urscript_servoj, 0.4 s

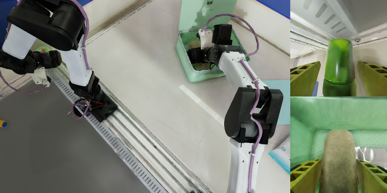R joints 43 149 125 -28 -10 -13, 456 149 23, 32 54 -78, 86 -52 -1, 67. L joints 125 82 35 -29 44 -112, -40 571 57, 46 53 -71, -78 63 -3, 80. Camera -89 -55 692, 31 30 -90, 71 -70 1
servoj([0.7426, 2.5995, 2.1856, -0.4967, -0.1777, -0.2225]) # right
rq_move(72) # right
servoj([2.1750, 1.4396, 0.6033, -0.4976, 0.7611, -1.9567]) # left
rq_move(36) # left

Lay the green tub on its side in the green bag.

servoj([0.7417, 2.5907, 2.1644, -0.4954, -0.1725, -0.2163]) # right
rq_move(53) # right
servoj([2.1717, 1.4377, 0.5958, -0.4840, 0.7510, -1.9597]) # left
rq_move(69) # left
